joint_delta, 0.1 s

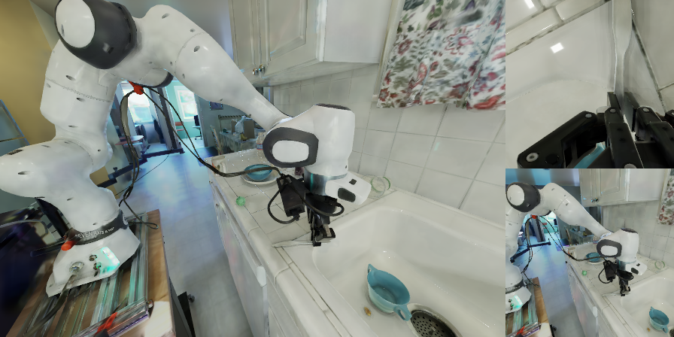R joints -21 32 -19 -103 14 133 -14, 515 -398 223, 0 0 -100, 53 84 0, 11. Camera 214 -600 585, 46 80 -38, 85 -52 -7

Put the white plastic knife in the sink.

R500489496508493476499489
